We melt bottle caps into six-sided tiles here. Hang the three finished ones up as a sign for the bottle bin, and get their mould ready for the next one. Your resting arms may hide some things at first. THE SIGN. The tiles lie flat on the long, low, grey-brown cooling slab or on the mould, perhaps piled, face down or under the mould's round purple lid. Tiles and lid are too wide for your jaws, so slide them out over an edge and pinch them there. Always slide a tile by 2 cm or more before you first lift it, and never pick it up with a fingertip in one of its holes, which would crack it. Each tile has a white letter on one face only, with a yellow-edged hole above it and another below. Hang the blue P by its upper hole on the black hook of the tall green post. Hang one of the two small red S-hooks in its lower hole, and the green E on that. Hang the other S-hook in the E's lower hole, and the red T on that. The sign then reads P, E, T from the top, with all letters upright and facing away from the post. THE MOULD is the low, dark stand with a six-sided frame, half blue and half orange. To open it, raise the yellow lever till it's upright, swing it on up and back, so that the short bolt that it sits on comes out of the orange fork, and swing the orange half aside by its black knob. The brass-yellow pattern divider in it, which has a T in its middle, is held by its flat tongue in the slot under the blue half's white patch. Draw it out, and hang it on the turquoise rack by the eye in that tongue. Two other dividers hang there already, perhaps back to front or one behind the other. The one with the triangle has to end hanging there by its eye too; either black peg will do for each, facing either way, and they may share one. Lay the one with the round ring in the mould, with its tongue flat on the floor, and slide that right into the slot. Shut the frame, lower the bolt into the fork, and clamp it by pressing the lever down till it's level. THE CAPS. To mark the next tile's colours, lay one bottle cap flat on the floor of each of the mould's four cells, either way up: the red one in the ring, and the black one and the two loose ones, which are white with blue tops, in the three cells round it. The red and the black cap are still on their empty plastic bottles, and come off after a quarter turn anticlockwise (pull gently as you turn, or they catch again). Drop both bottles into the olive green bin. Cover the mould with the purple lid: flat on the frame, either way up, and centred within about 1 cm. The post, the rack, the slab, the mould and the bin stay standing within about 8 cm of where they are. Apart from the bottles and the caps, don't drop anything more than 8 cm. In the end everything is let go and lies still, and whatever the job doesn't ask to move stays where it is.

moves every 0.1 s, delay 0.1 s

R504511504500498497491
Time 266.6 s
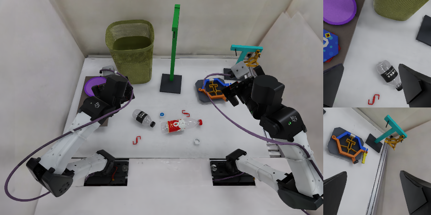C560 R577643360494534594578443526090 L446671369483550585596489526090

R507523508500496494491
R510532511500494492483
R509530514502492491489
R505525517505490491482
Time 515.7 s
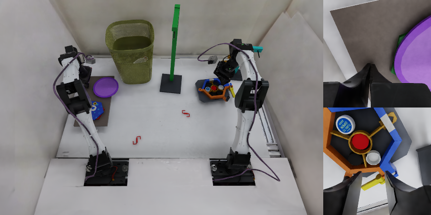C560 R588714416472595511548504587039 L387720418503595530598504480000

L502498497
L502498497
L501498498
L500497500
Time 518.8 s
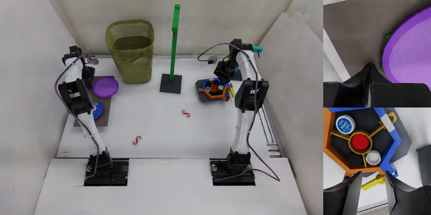C560 R588714416472595511548504587039 L393721417503596528598503480000

L499496500
L496496499
L495496499
L495496499
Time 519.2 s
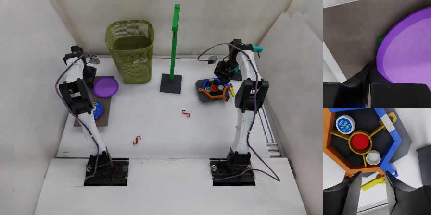C560 R588714416472595511548504587039 L394721417504596528598502480000

L495496499
L496496500
L497496501
L497497501
L497498501
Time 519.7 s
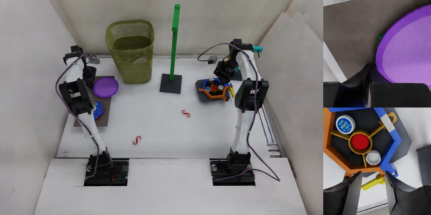C560 R588714416472595511548504587039 L394720416504596528598502480000

L497498501
L499496502
L501494502
L501495501
L501497501
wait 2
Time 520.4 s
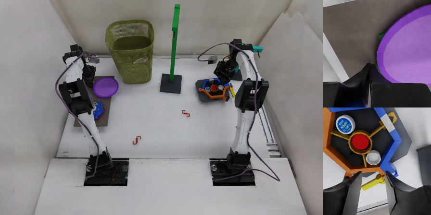C560 R588714416472595511548504587039 L394719417503596528598503480000

hold
L501501500
L503503500
L502503500
L503503500
L503503500
L503503500
L503503500
L503503500
L503503500
L503504500
L503504500
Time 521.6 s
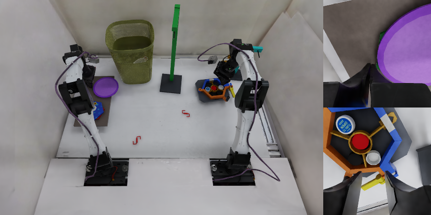C560 R588714416472595511548504587039 L394718416503596528598503481000

L502503501
hold
hold
hold
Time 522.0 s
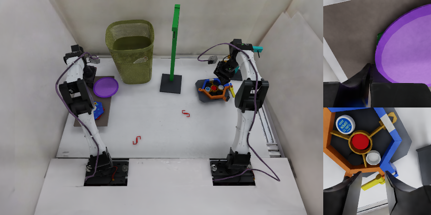C560 R588714416472595511548504587039 L395719417503596528598503481000

L502501500
L505500500
L508501500
L510500500
L512500500
L511500499
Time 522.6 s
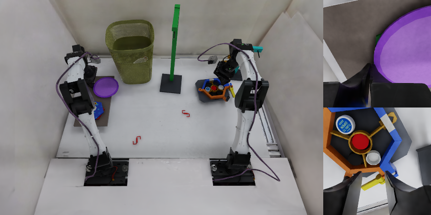C560 R588714416472595511548504587039 L396719417502596529598504481000

L508501499
L504501498
L502501498
L502501498
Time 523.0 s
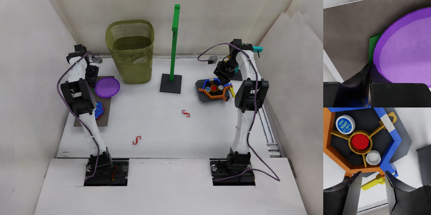C560 R588714416472595511548504587039 L398719417502596529598504481000

L502501498
L502501498
L502500499
L502501499
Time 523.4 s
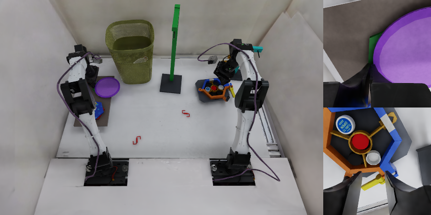C560 R588714416472595511548504587039 L398719417502596529598504481000

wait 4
L498500499
L496500499
L493500499
L490499499
L489493499
L489486500
L487480501
L486480501
L487485499
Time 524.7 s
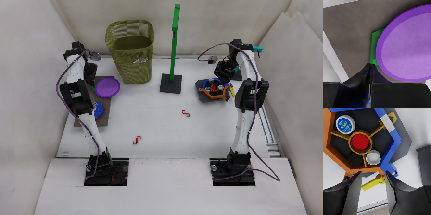C560 R588714416472595511548504587039 L396711417502595531598504481000

L488490497497502500500
L494498491496502502514
L501503484497503504506
L505503480498503506506
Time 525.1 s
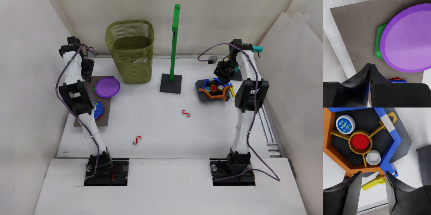C560 R588714416472595511548504587039 L396708416503595530598503481009

L506493480501502509500
L505481491507503512500
L505480494509503513500
L507484490508502514505
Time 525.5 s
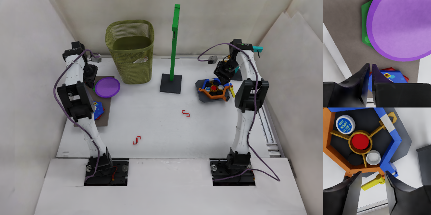C560 R588714416472595511548504587039 L401707408500596528597506479003

L508487486506502515505
L509488485507501516506
L510486486508501517500
L509488487509501519500
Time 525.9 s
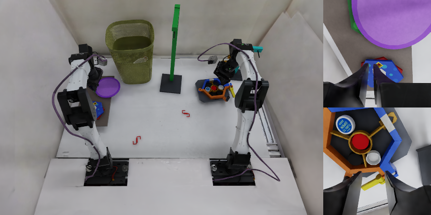C560 R588714416472595511548504587039 L408703399491594532595518474009

L508489489510501521500
L506495495510502525500
L504499500511503527500
L501502505512504529505
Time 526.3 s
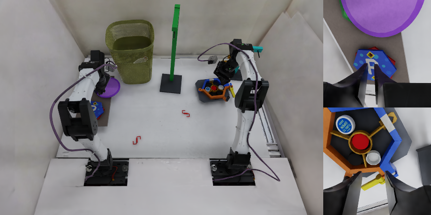C560 R588714416472595511548504587039 L415701393480590538589533469009

L499503507513504530505
L498500508514504531505
L499496510515504532500
L500494510516505532500
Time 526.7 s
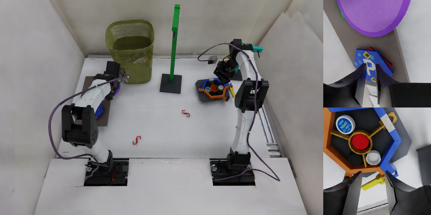C560 R588714416472595511548504587039 L420705390464581546576554465014

L501493509516505532500
L501493508516504532500
L502491508517504532500
L503490507517504531505
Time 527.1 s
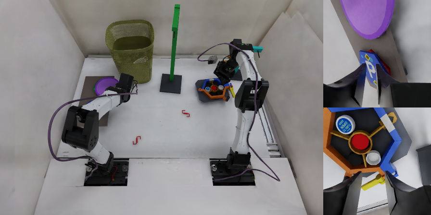C560 R588714416472595511548504587039 L425708389450563559553577464014

L504490506517503531505
L507491510516501529507
L510494515516498527500
L511498519515496523506
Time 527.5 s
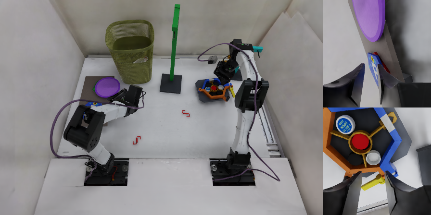C560 R588714416472595511548504587039 L430709390443543571530590469022

L511500518514494520500
L509499517514493516505
L510499517514492513500
L510499517513491511505
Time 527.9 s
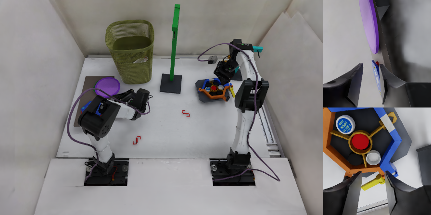C560 R588714416472595511548504587039 L435714395438528574515596476027

L510497517513491510500
L509494515512492508500
L504495512511493506500
L500496508509493504500
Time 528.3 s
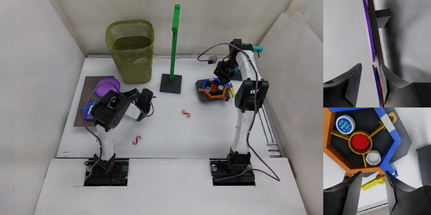C560 R588714416472595511548504587039 L438716399436519574509598483030

L498498508507493503500
L497500507506493503500
L496502507505493503500
L494505506504493503500
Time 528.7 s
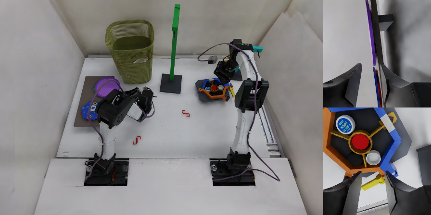C560 R588714416472595511548504587039 L440716401435514575507599487030

L493505505504494503500
L494502504504494502500
L493500502504494502500
L493499501503494501500
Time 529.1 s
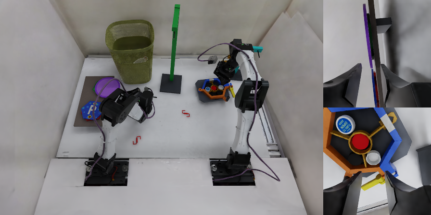C560 R588714416472595511548504587039 L440717402435512575505599488030

L493499501503494501500
L493501500502494501500
L493501500502494501500
L494501500501494501500
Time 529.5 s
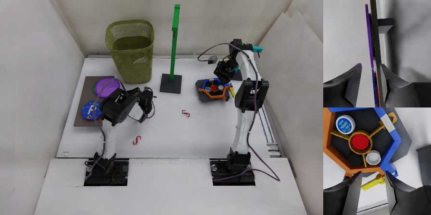C560 R588714416472595511548504587039 L439717403434511574506599490030

L496501499501496501500
L498500499
hold
hold
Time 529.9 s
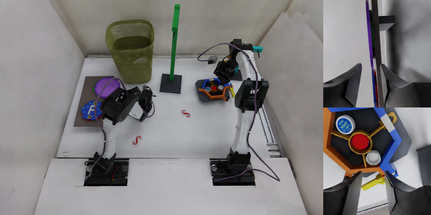C560 R588714416472595511548504587039 L438717402431510571505600492030

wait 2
L498500501
L496499502
L493499506
L490500509
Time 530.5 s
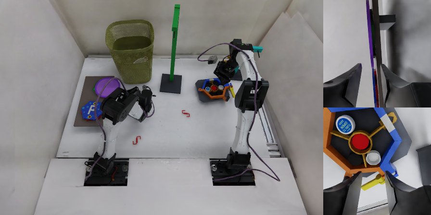C560 R588714416472595511548504587039 L437717403430509571505600492030

L490500512
L491501514
L496500513500504500500
L498500513500504500500
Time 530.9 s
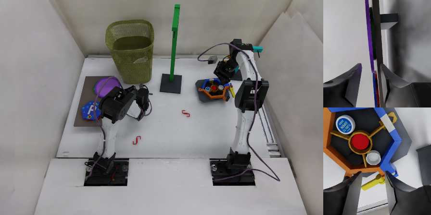C560 R588714416472595511548504587039 L433717405428509569505600491030

L499499512500504500500
L498499513501504499500
L498499511501503499500
L498497511501503499500
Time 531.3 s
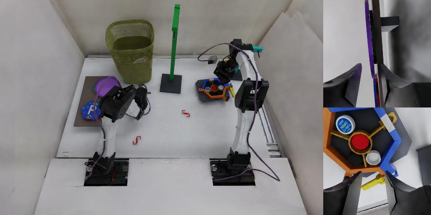C560 R588714416472595511548504587039 L431717406428509569504600491030

L499495511500504499500
L500495510500504499500
L501496508500504499500
L503496507501503499500
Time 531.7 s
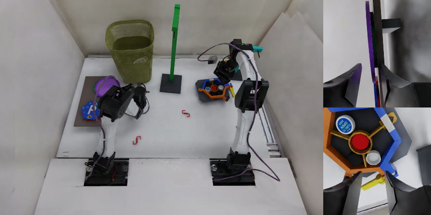C560 R588714416472595511548504587039 L430717407429509569504600491030

L504496507501503499500
L504496506501503499500
L504496506501503499500
L503497505
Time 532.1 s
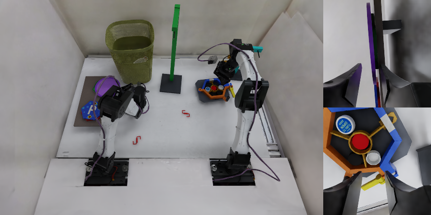C560 R588714416472595511548504587039 L430716408429509570504600491030

L503497504
L502497502
L501497501
L500498500
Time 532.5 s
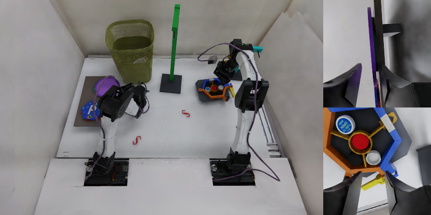C560 R588714416472595511548504587039 L431716409431509571505600492030

L499498500
L500498499
L500498499
L500498499
L499498499
L499498500
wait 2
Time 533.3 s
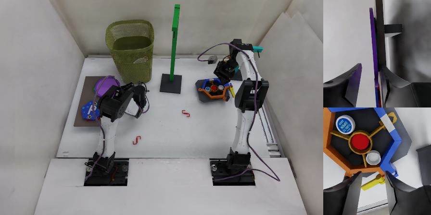C560 R588714416472595511548504587039 L431716409431509571505600492030

hold
hold
L500500500500500500470
L500500500500500500470
L500500500500500500480
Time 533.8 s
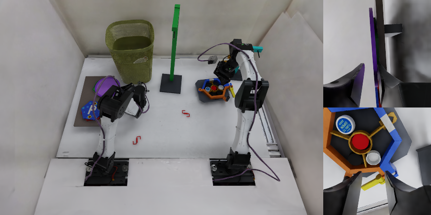C560 R588714416472595511548504587039 L431715409431509571505600492013

hold
hold
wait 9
R505490492502503502500 L500499500
R509480485505507504500 L501496500
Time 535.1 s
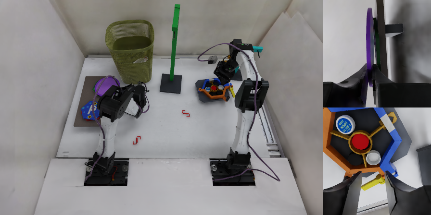C560 R588714416472595511548504587039 L431715409431509571505600492005

R514468478508510505500 L501491500
R519451479513513506500 L501486500
R513452491515511505500 L500487500
R511456491514511506500 L500484500
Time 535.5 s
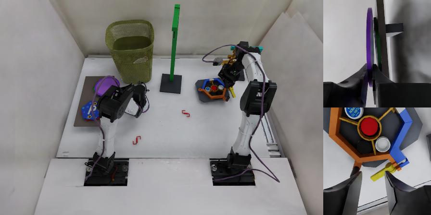C560 R593706407470594518557502582039 L431714409431510571504599490005

R510464488512511507500 L500482500
R509473485509510507500 L500483500
R513465483511512507500 L500482500
R514458483513513507500 L500484500
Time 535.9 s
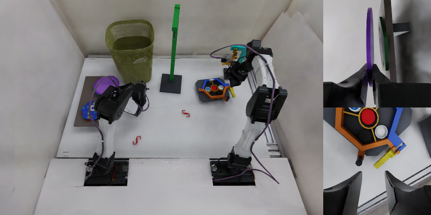C560 R597699402468591527564500577039 L431711409431510571504599490005

R513457482513513507500 L500485500
R514456480513513507500 L502486494502501499496
R514457480513513508500 L504486487
R514459478513513508500 L506486481502502499496
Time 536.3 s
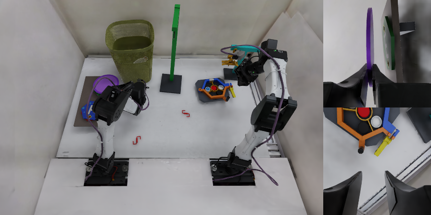C560 R601689396468586539573495569039 L431708409431510571504599490005

R508469486510510507500 L507491482
R507469485510510507500 L508493480
R508468485510510507500 L507494479500501500496
R512464480511512508500 L506494474
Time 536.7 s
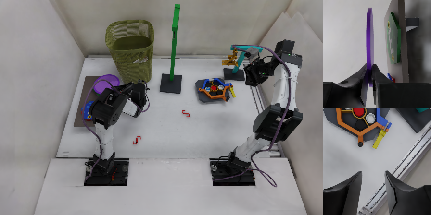C560 R605679390469580551581494559039 L433705405433510574504599490005

R510469483509509506500 L504493478
R508468481509509507500 L514493480501502499496
R506468480509509508500 L524495480500505499496
R510463476510511509500 L533496477499508500496
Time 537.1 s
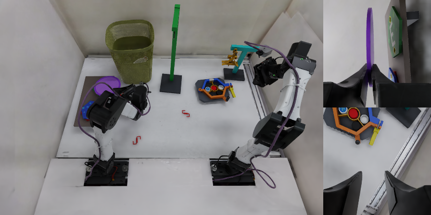C560 R610671385471574561587493549039 L437703400436511576504599490005

R507467481509509506500 L525497481499506500496
R500474489507505504500 L526499485499506500496
R493484497505500503500 L529500488499506500496
R493490501503499503500 L538501488498508501496
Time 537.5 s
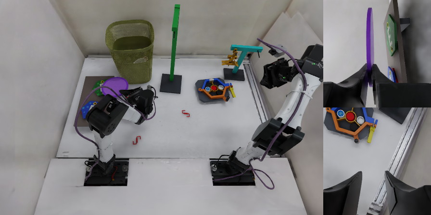C560 R614665379474570567591494541039 L447703397444512582504599488005

R495492501503499502500 L534499490499507500496
R496492501503500501500 L534496493500507499496
R497493502 L534494495501507499496
R498494501 L542493495501509498496
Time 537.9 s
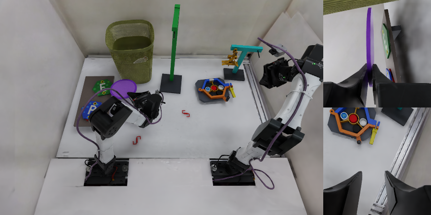C560 R613664379473569567591496541039 L458704395453515587502599484005

R499494501 L536493495501508499496
R499494501 L537495496500508499496
R500495501 L537498496500509499496
R501497502 L545499496499511499496
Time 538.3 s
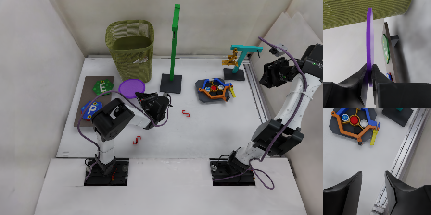C560 R612663379473568568591496541039 L469702393462515591501599484005

R501500502 L539500496499510499496
R501501502 L539503497498510500496
R501502501 L539505497498510501496
R500502501 L547506497498512501496
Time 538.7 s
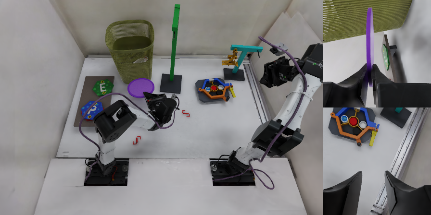C560 R613662380473567569591494541039 L480701392472516595501599484005

R500502500 L540505497498510500496
R500502500 L541504498498510501496
R500502500 L541503499498510501496
R500502500 L544504499498511501496
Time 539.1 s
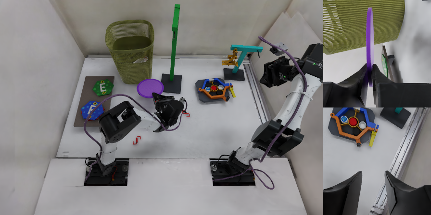C560 R613662380473567569591494541039 L493701391483518597500598482005

R500502500 L550506499498513501496
R500502500 L551506499498513502496
R501502500 L543505501498510502496
R501502500 L544505501498511503496
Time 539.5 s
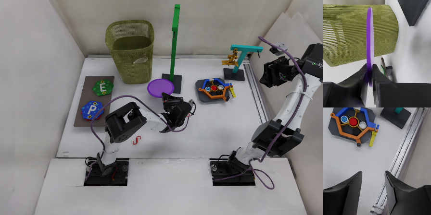C560 R613662380473567569591494541039 L507702391495520598499598480005

R501502499 L545505501498511503496
R501502499 L537505500498509503496
R501502500 L541505500498510503496
R501502500 L544505499498511503496
